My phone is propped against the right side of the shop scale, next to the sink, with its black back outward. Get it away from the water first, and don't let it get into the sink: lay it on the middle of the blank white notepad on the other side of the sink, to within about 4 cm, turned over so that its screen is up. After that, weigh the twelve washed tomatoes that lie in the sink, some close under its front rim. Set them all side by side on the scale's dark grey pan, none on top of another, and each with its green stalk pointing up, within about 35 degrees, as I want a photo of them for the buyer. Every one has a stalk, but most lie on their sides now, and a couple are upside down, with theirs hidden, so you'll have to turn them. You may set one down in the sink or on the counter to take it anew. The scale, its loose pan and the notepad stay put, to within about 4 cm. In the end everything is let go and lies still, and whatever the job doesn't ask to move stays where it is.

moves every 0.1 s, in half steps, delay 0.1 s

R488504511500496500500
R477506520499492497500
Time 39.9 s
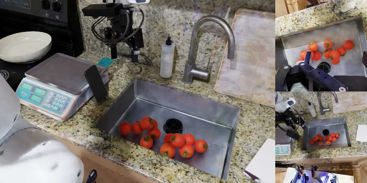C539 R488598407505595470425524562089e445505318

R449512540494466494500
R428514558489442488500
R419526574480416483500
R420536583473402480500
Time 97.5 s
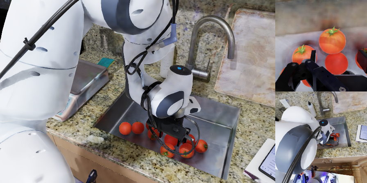C539 R532684394500600500416500555074e485525347

R496500494
R497500497
hold
hold
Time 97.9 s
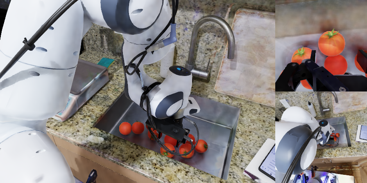C539 R531684393500600500416500555074e485525347

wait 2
R500516500
R500532500
R502566501
R503600503
R505610504
R508610507
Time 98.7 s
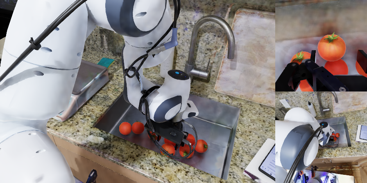C539 R530691391499600500416500555074e488529349

R515586513
R518562516
R518540516
R518526516
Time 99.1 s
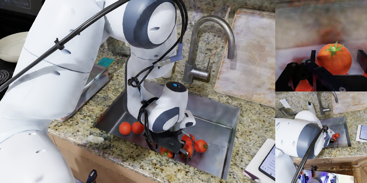C539 R529699391499600499416499555074e492535353

R515520513
R513520513
R511520510
R510520509
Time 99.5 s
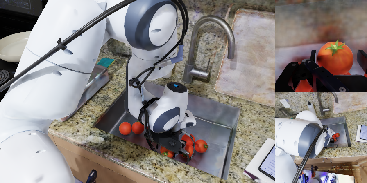C539 R530700392499600500416500555074e493536354

R508518507
R505512504
R504504501
R502498501
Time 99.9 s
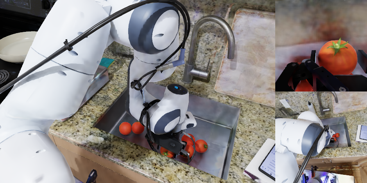C539 R531703393500600500416500555074e494538355

R500494500
R499494497
R499494497
R497494497
R497494497
R497494497
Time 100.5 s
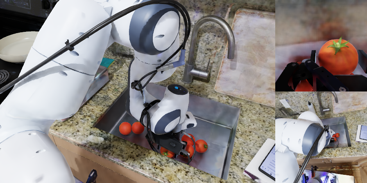C539 R532703393500600500416500555074e494539355

R499494497
R499494497
R499494497500500500460
R497494495500500500460
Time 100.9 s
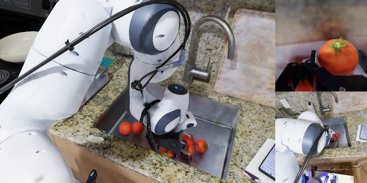C539 R532703393500600500416500554072e494539355

R497496495500500500460
R497498495498502499460
R497498495500502500460
R499498497500502500460
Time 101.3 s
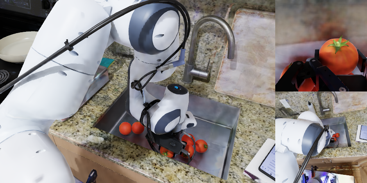C539 R532702393500600500416500554063e494538355

hold
hold
hold
hold
hold
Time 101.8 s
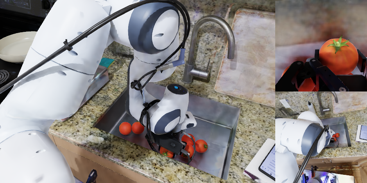C539 R531702393500600500416500555062e494538355

hold
R500492500
R500486500
R490454505
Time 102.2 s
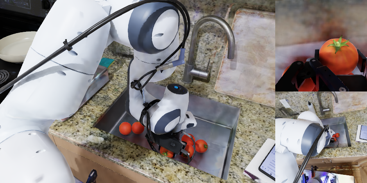C539 R532702393500600500416500555062e493537354

R480422508
R447386520
R415358533
R384344544
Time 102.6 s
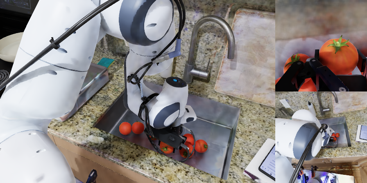C539 R529691396501600501417500555062e486529351

R367342547
R358348548501508511490
R357356545503518516490
R358366546506532527490
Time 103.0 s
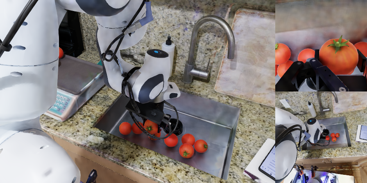C539 R507667406497600502420496559062e468515341

R360372549507542536490
R358380554508552545490
R358388561508560551490
R352396565505564556490
